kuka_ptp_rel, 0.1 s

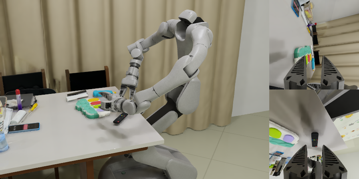R joints -63 -59 -40 -143 -95 59 33, 409 -4 87, 44 49 -75, -74 67 0, 68. L joints 16 53 107 -75 -134 29 -41, 563 10 137, 31 -93 -18, -10 -22 97, 74. Camera 969 1680 827, -33 -88 -34, -94 35 0

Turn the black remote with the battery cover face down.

R: PTP_REL {A1 0.05, A2 -0.06, A3 0.08, A4 0.04, A5 -0.04, A6 -0.02, A7 -0.11}
R: GRIP(67.5)
L: GRIP(74.8)
